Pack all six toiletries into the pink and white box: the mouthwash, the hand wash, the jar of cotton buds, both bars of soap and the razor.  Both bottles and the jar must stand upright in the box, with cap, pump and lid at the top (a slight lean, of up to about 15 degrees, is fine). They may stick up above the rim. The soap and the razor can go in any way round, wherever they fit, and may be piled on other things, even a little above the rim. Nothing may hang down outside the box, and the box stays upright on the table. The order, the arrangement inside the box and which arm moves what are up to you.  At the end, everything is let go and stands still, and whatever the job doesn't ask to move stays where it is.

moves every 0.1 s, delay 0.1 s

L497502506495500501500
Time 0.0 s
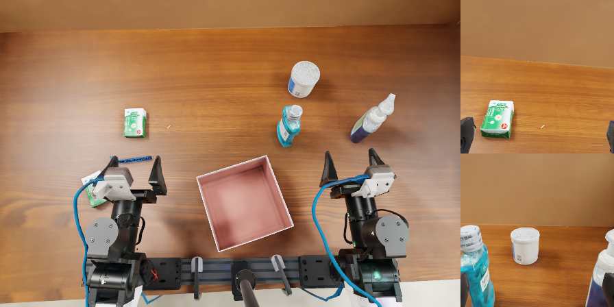C572 R565648303495501600600498505096 L445652300502509600600490499096

L495505511491500501500
L492507518485500502500
L492497522484501503500
L491491527484502504500
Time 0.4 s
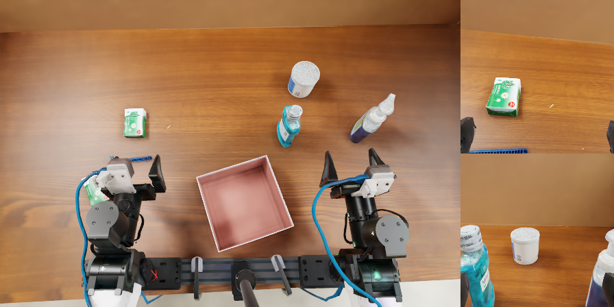C572 R565648303495501600600498505096 L443661303499528596599491504096

L491490530485502504500
L490491532485502504480
L489492533485502504480
L488493534484502504490
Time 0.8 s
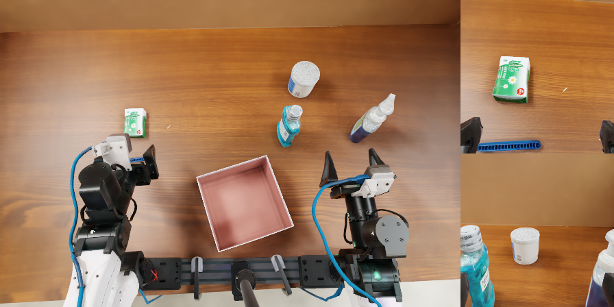C572 R565648303495501600600498505096 L439665311498553585600494506081

L488494535484501505500
L487493537485501505500
L485496537485500505500
L484500536484500505500
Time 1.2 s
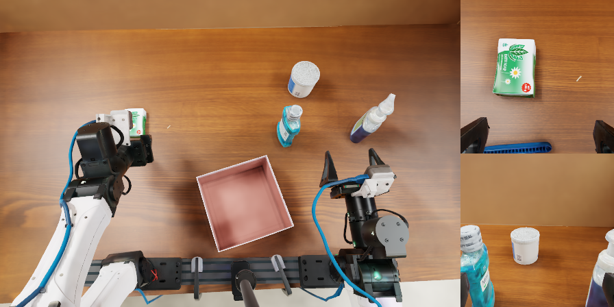C572 R565648303495501600600498505096 L436670319498574567600497506076

L483501535485499506500
L486496528492499505500
L486496525494499505500
L488497522494500504500
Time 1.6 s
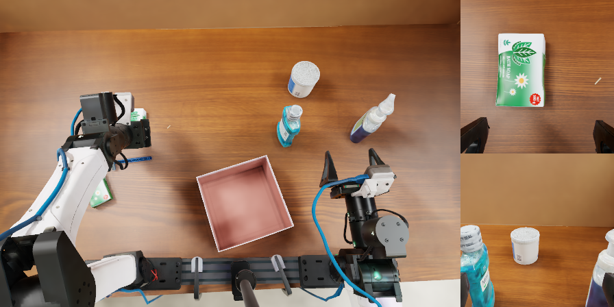C572 R565648303495501600600498505096 L433675326496587550600501506076

L488499523494500504500
L489498520495499504500
L490494517498499504500
L491493516499499504500
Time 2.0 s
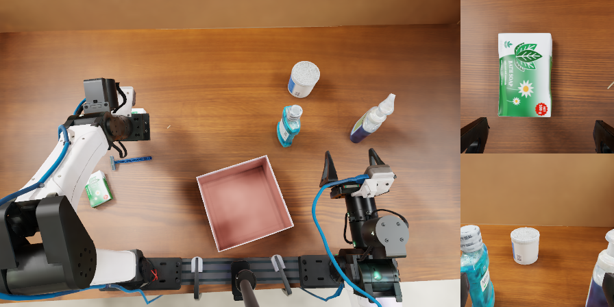C572 R565648303495501600600498505096 L432679329495592540600503506076

L492495514499500503500
L493497515498500503500
L493498514498500503500
L493497514498500503500
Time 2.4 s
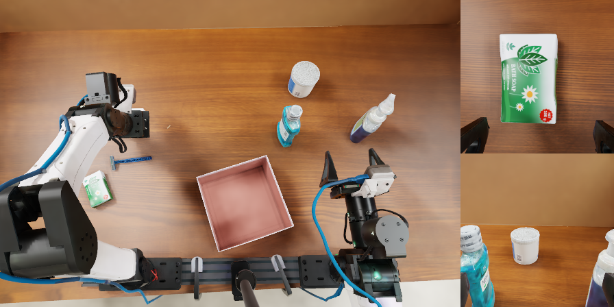C572 R565648303495501600600498505096 L431680331494594535600504506076

L494495513
L495492513
L496491511503500502500
L496490511503500502500
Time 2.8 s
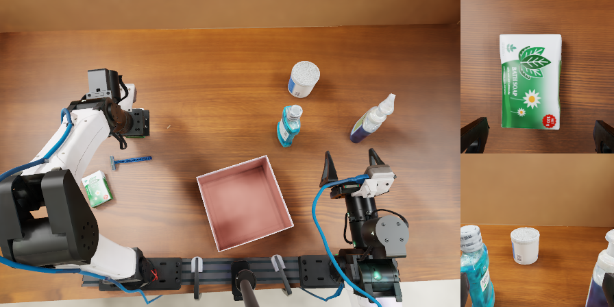C572 R565648303495501600600498505096 L430682331493595531600505506076

L496491510503500502500
L496491510503500502500
L497493508
L498495506
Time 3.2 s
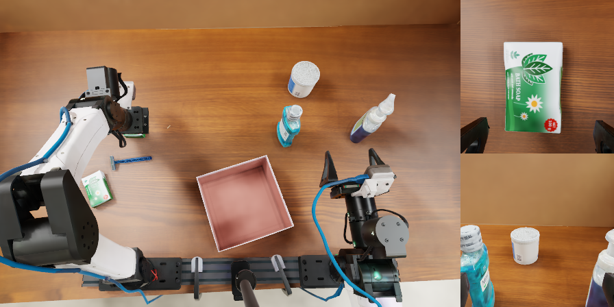C572 R565648303495501600600498505096 L429680333492594533600506506076

L499498503
hold
hold
hold
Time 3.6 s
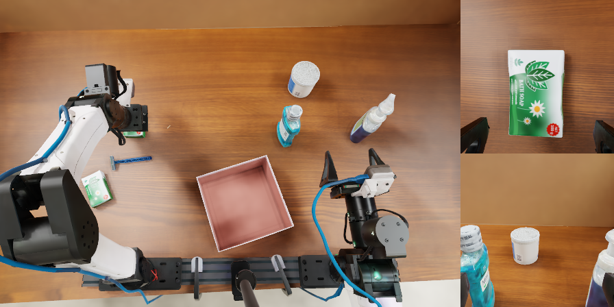C572 R565648303495501600600498505096 L429679334491594534600507506076

R499499509495499499500 L498509501
R498498519490499498500 L496517503
R497494531484497497500 L495524505
R497480537484496497500 L496529502
R497475529492496497500 L498524497497500499500
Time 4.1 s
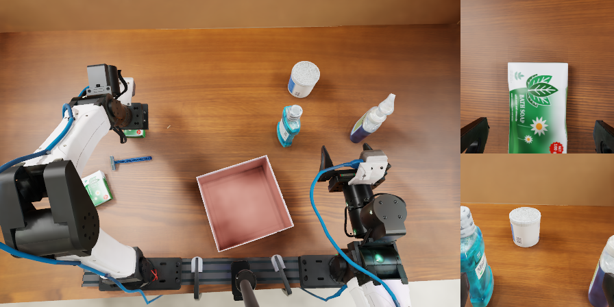C572 R565652309494520598600498507096 L428683338491593536600507506076

R497475531492496497500 L499523495496500499500
R496480535488496496500 L499522495
R498477531492497496500 L499519495
R497479533491496496500 L499517496
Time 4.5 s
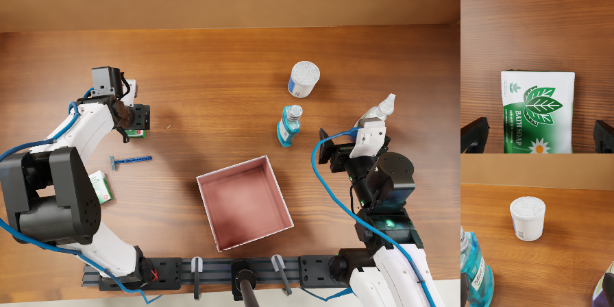C572 R564650319491537592599498510096 L427688339491593535600508505076

R496481536488495496500 L498515497
R496477534493496496500 L499514496
R495482535492496496500 L499510495
R494485538489495496500 L499506496
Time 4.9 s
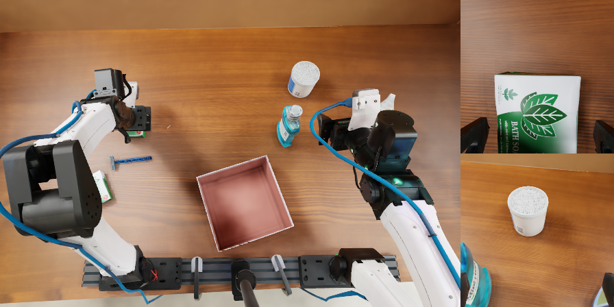C572 R563650329490554584599497514096 L427692339491594533600508505076

R495485536491496497500 L499505496
R493488537491495497500 L500505496500500499493
R490492539489495496500 L500505496500500499493
R490493536492495497500 L500506494
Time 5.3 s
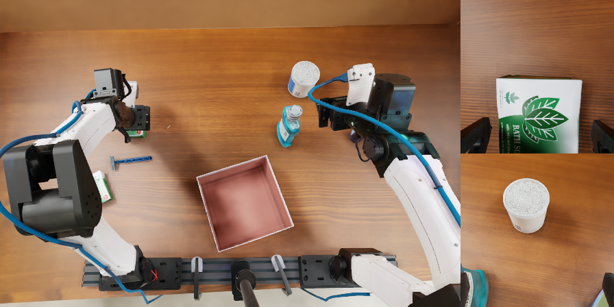C572 R562650339490569572599497516096 L427691340491593535600508506071

R489498536491494496500 L501506493498500499493
R490501537488494496500 L501504495499500500493
R490499536491495497500 L502502497
R489505536491495497500 L501501499500500500473
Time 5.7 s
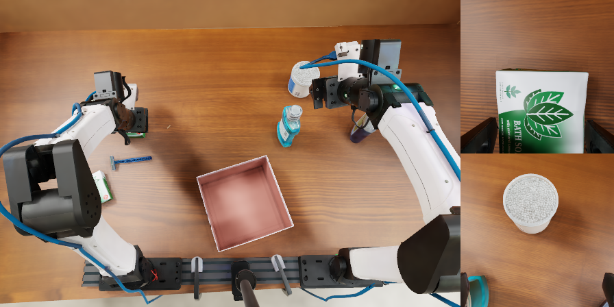C572 R560654349489581558598498521096 L427693338491594533600508506063

R489508536488495496500 L501499501500500500473
R489507534491495496500 L501498501500500500486
R490513533490495496500 L501487502500500500486
R491516533488495496500 L500476504500500500486
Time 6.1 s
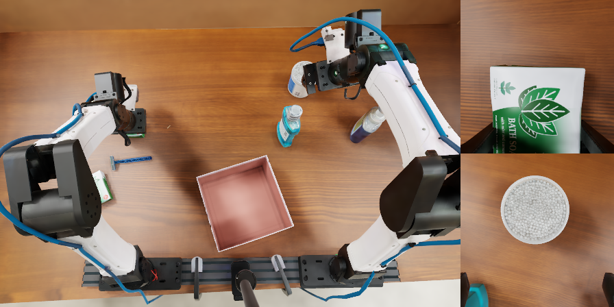C572 R557659357489590543597500525096 L427693338491594533600507506051

R492514532491495496500 L499472506
R493516524493495496500 L508465502504499501490
R494514517494495496500 L517458498506497502490
R494511516495496497500 L521454496508496502490
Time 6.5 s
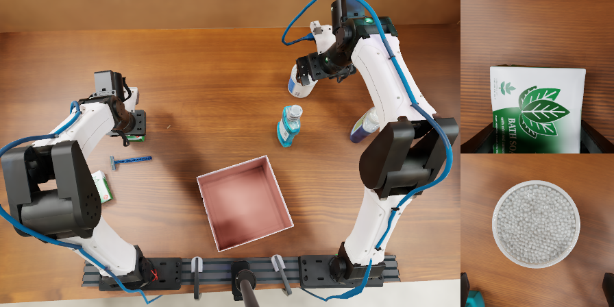C572 R556666364490596528596502527096 L428691334492596526600507505051

R495508513498496498500 L525457490507495503490
R496503509500497498500 L526466481504493503490
R496498506502497498500 L527471476502493503490
R496496507502498498500 L518476485504493502490
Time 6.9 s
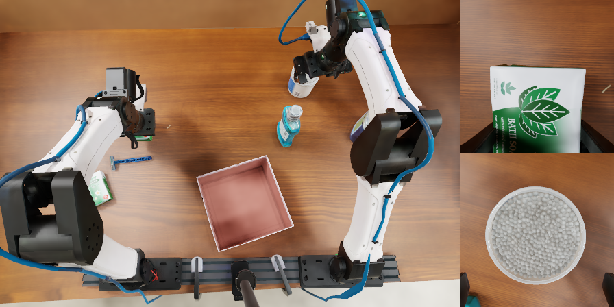C572 R555669366491597523596502529096 L438681330490595529599509506051

R496497506502498499500 L516474486504492502490
R496497506502498499500 L519472482503492502490
R497500504 L525468478503493503490
R498501503 L517472487506493502490
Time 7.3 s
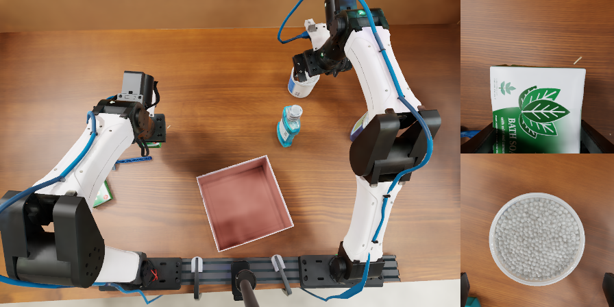C572 R555668367491597524596501530096 L445676323487596527599511509051

R500501502 L516471488506492502490
R500501501 L518471484504492502490
L525466481504492502490
L517467493508493501490
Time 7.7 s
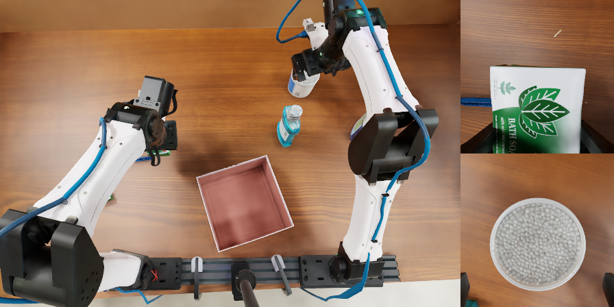C572 R554668368492597525595500530096 L453672316484596523598514511051

L519467496510492501490
L522469491509492502490
L530469485508492501490
L521472494510492500490
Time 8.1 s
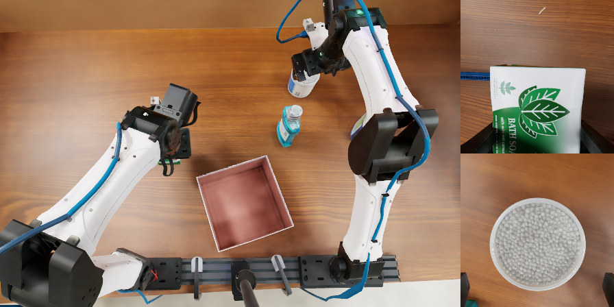C572 R554668368492597525595500530096 L461668309481596522598517513051

L520474494510491499490
L523476488509491500490
L531477482509492500490
L522478492510492499490
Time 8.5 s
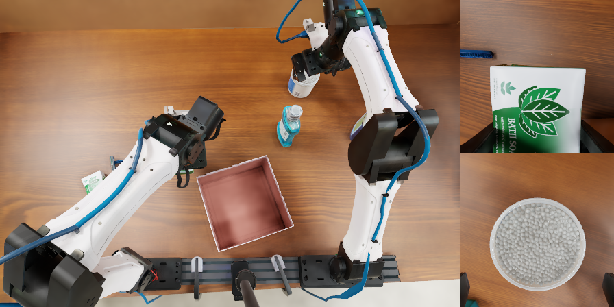C572 R554668368492597525595500530096 L469666302478595522597519516051

L521479492510491499490
L524481488509491499490
L532483482508491499490
L523486490507492499490
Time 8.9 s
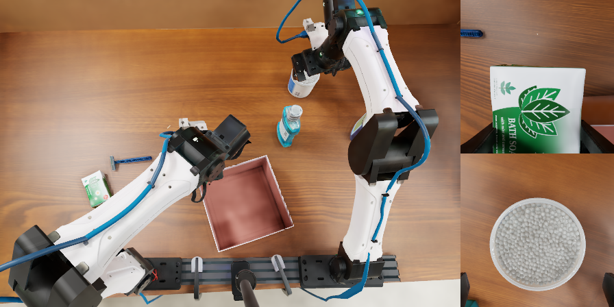C572 R554668368492597525595500530096 L476664297476594523596520519051

L522490491507491499490
L522492489506492500490
L525492487506493500490
L523492491506493499490
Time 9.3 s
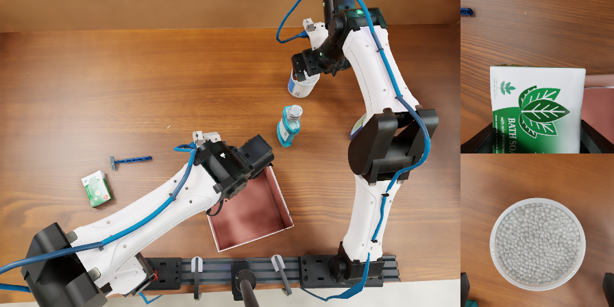C572 R554668368492597525595500530096 L485664289474594524595521523051

L517491496506493499490
L513492498506494499490
L512493498505495499490
L511494499505496500490
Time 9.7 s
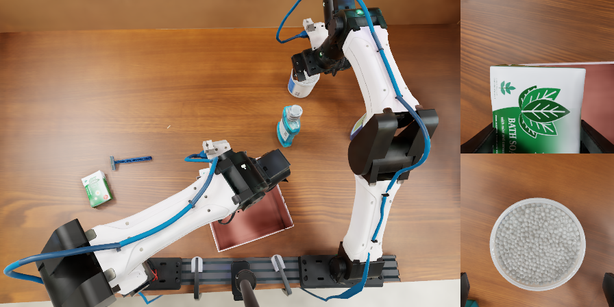C572 R554668368492597525595500530096 L490664285472593524594521528051

L510494499505497500490
L510494500505497499490
L510494500505498499490
L509494500504498500490
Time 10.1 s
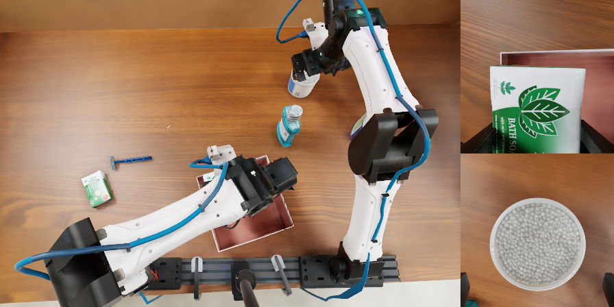C572 R554668368492597525595500530096 L492665283472593524593521530051

L509494501504498500490
L507493503504498499490
L505491504504498499490
L505491504504499499490
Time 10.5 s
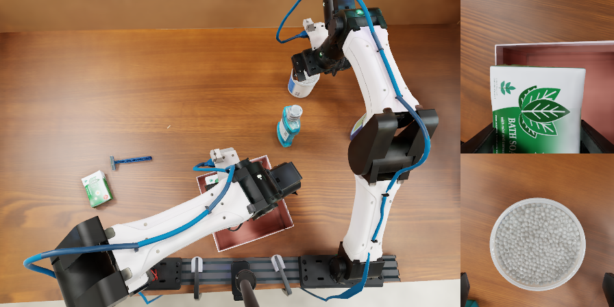C572 R554668368492597525595500530096 L493666282471593524593522531051

L505491505504499499490
L505491505504500499490
L503493504503500499490
L501495503
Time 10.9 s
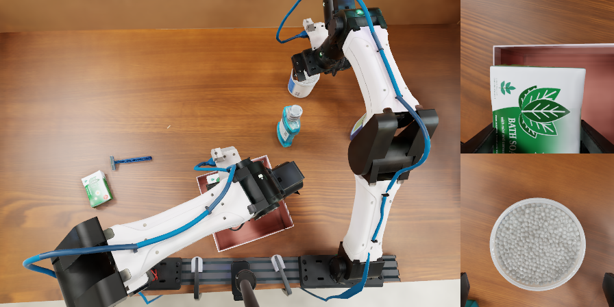C572 R554668368492597525595500530096 L494665283472593525593520531051

L500497502
L500498501
hold
hold
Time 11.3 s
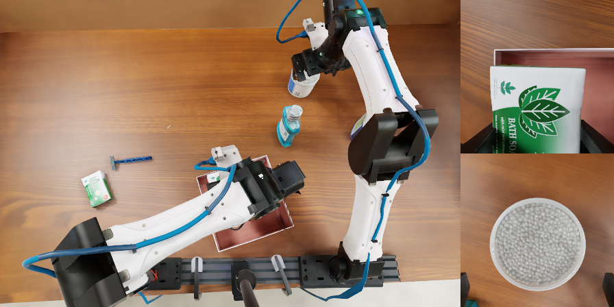C572 R554668368492597525595500530096 L494664283472592526593520532051

hold
R500509502 L498512498
R499517504501500500500 L496525496
R499526506 L494539494
R498535501 L491545493498500503490
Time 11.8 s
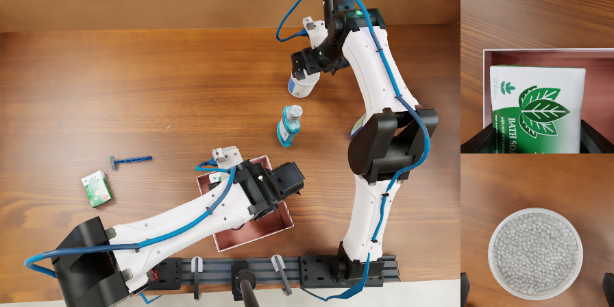C572 R554669370491596528595500530096 L495668284474592528593517532051

R499529498497500500500 L492533494498499503490
R499527497497500499500 L491534495498499504490
R498525499 L493537496498500503490
R498524502 L492540495498500504490
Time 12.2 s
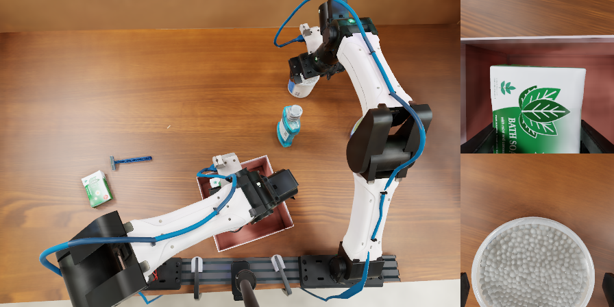C572 R554676371491596528595500531096 L495678284474592528593516532051

R498525502497500500500 L489538494497500505490
R499519501 L492531496498500504490
R499509502 L495526499498500504490
R499501503 L494518498498500504490
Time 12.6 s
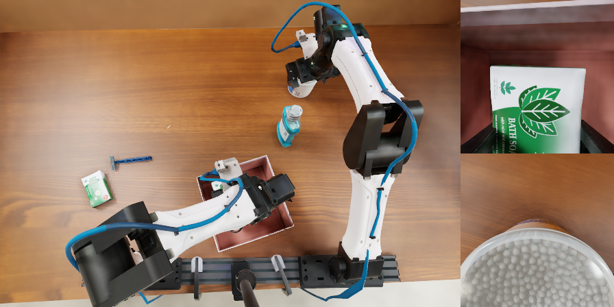C572 R553683371492597525595500531096 L496687284474592528593517532051

R499500503 L492513497498500503490
R499500503 L492508497
R499500503 L492507497
L491507497498500503490
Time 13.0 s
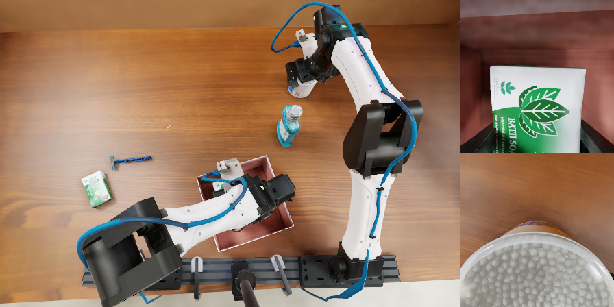C572 R553683372492596525595500531096 L496689284473592527593518532051

L491507497
L493506497
L495505498
L497504499
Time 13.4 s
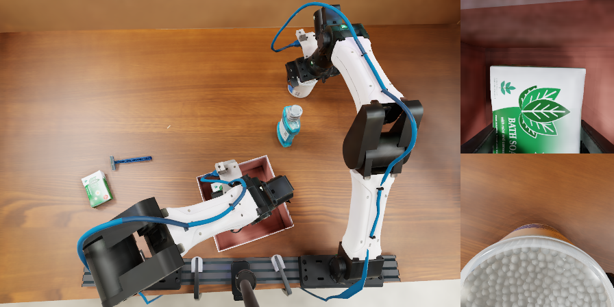C572 R553682373491596526595500531096 L495690283471592527593520532051

L499502499
R500501498499500500470 L499501499500500500505
R500501498499500499470
R501501499499500499485
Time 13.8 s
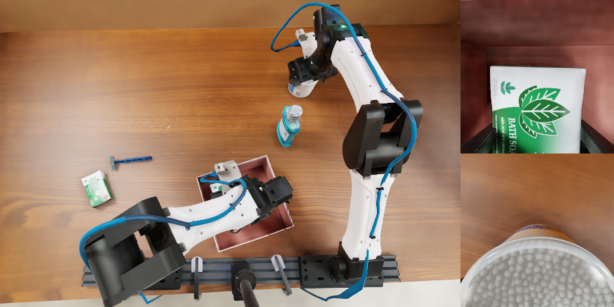C572 R553682373491596526595500531080 L494691283471592526592520532051

R501501499499500499487
R501501499500500500487
R501501499500500500487
R501487500 L501499500500500500514
R501474501 L501499501500500500510
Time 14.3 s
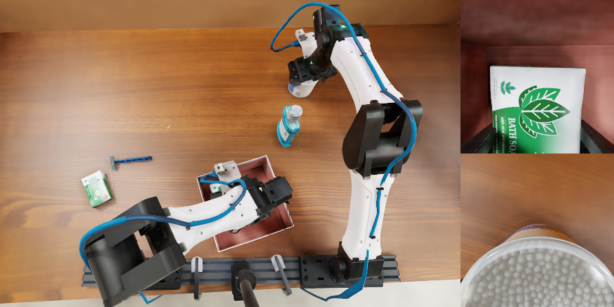C572 R553682372491596526595500531080 L494691283470592526592521532053

R505459490501493499490 L503486503500500499505
R510448482504487500490 L505472505
R514441465504481500490 L507452505
R517430455506477501490 L511436508503500495500
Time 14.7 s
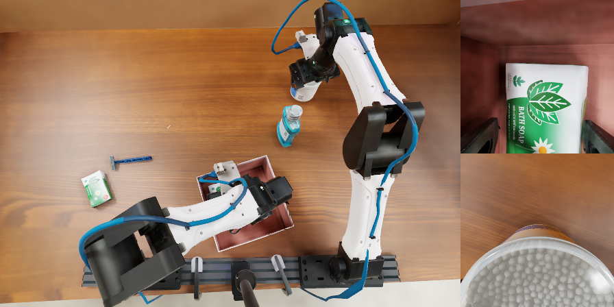C572 R554678366492598518593501536080 L493688282467591524592525531061

R518429450507474502490 L506431508503499492500
R517436447506473502490 L500435508502499491500
R510449451504474502490 L484457507500497491500
R505459456504476502490 L474475506498497489500
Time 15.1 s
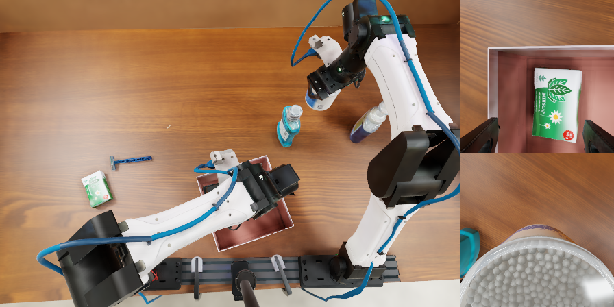C572 R559660349488598516583502556080 L491670284469592525592523533061

R503464461504478503490 L464488502495497490500
R503472471504483503490 L472496497494499493500
R501472471505484503490 L474498497494500493521
R497472466505483503490 L471500497493500492521
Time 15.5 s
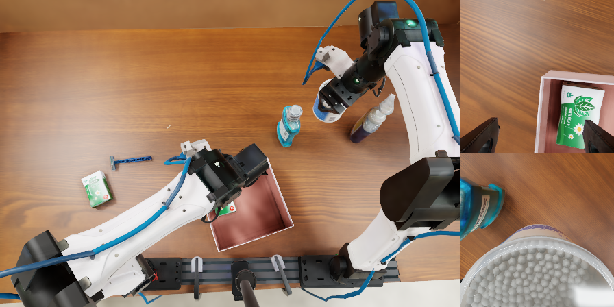C572 R560652338484598512571503570080 L480665286474594521591517538066

R495469459504482503490 L462499497493499491510
R496472470505485503490 L475498497495501492500
R492475470506485503490 L476499497495502493500
R488481466504484503490 L472501498495502493500
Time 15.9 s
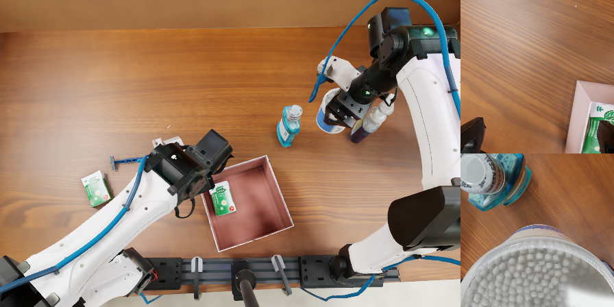C572 R560646328482598510560503580080 L468665286478596516590514541081

R484480459503482503490 L464501498495501492500
R485481469504485503490 L476499498496503492500
R481484470505484504490 L478502498496504492500
R478489468504484503490 L474506498496503492500
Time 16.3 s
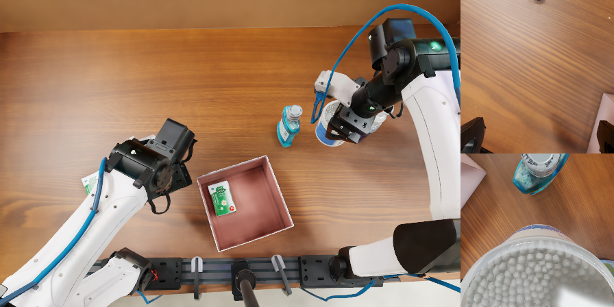C572 R557643318481598507549503587080 L456666287482598511589511544081

R473489462503482503490 L467508498496502492500
R479489470503485504490 L478504498497504493500
R479491471503486504490 L479504499498505493500
R476495470503485503490 L475506500498504493500
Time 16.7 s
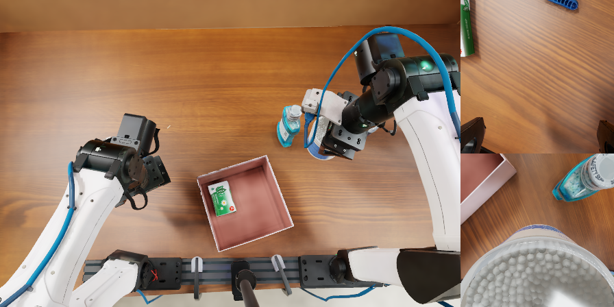C572 R550642309479598505535503593080 L445668287486599506588510547081

R471497465502482503490 L467507500498503493500
R479495473503486504490 L479505499498505493500
R480497474503487504490 L479507500498506493500
R477500472502486504490 L476510501497505493500
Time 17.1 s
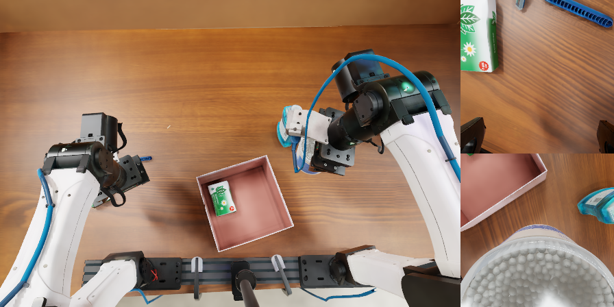C572 R543642300479598501521503598080 L433670287489599504587507548081

R471501469502483504490 L468512502497503493500
R478498478503487504490 L479508502498504494500
R478500479503487504490 L478507505500505494500
R476503477503486504490 L473506508502504494500
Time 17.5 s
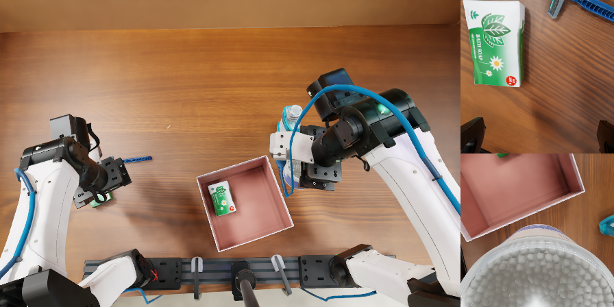C572 R536644292479598498506504600080 L423674285493600499587507549081

R473506472503484504490 L465507509502503494500
R481502479502489504490 L476502511503504495500
R483504480502490504490 L481501513504504496500
R482506481502490505490 L485501514505504497500
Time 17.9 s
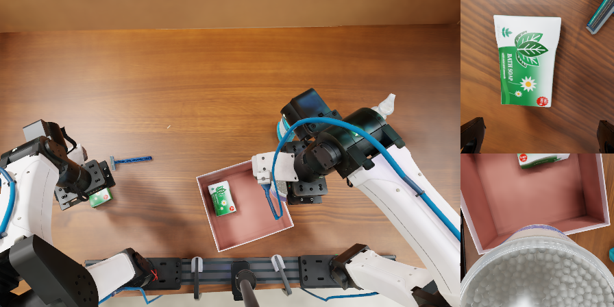C572 R528647285479598495490503599080 L413678284497600495587505549081

R481507478501489504490 L484503513505502497500
R484505481501491504490 L487501512504502497500
R488502486501494504490 L490499512504501497500
R492502489501495504490 L494496513505501498500
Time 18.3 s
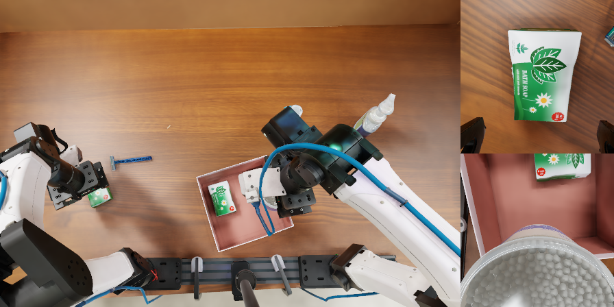C572 R523651280479598493478502598080 L409681284498600495588504548081

R494503491501496504490 L496494513506501498500
R494503492501495504490 L498494513506500498500
R495503492501495505490 L498494512505500498500
R495502493501495505490 L499494512505500498500
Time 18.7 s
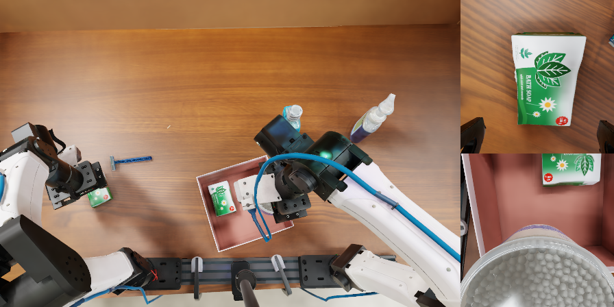C572 R521654278479598492474502597080 L408681285498600495588504547081

R495502492501495504490 L499494512505500498500
R494501492501494505490 L499495509504500498500
R495499494501495505490 L500497506
R497498495501496504490 L500499503
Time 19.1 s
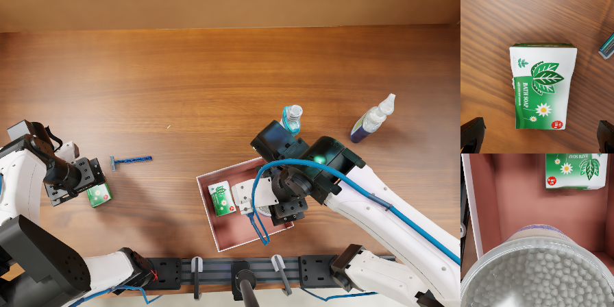C572 R520656277479598492472502596080 L407680287499600498588501547081

R497496495501496505490
R497496495501497505490
R498495496501497505490
R498495496501497505490
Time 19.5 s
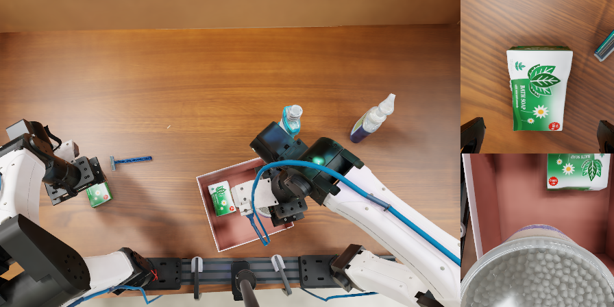C572 R520656277479597492471502596080 L408680288500600499588500547081

R498495497500498504490
R498498498
hold
hold
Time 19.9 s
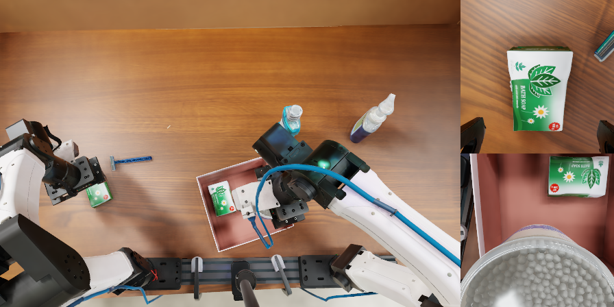C572 R519655276476597492468500595080 L407680288500600499588500547081

hold
hold
hold
R502512500 L501509498
R504524500501500500490 L503518496
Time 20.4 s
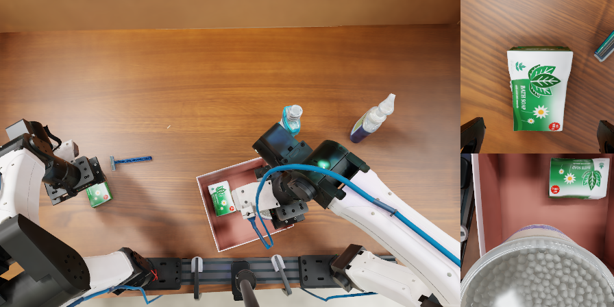C572 R519656276475596492468500595080 L407680288500600500588500547081

R505535498 L504526494
R503540499 L508533488496501498500
R502539499 L508531488496501498500
R503538499 L508528488496500498500
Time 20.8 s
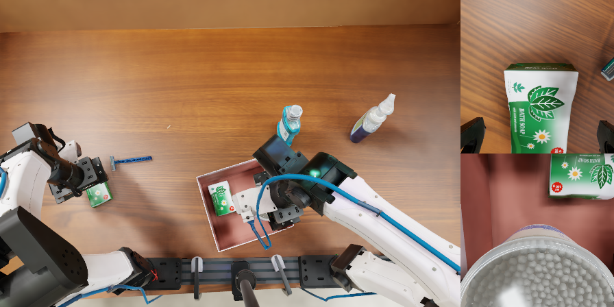C572 R519667276474596493468498595080 L406686290498600503588500547081

R503535499498500498490 L506523491496500498500
R503533499498500497490 L504520493496500498500
R501526500498501497490 L504515493497500498500
R499522502498501497490 L505511492497500499500
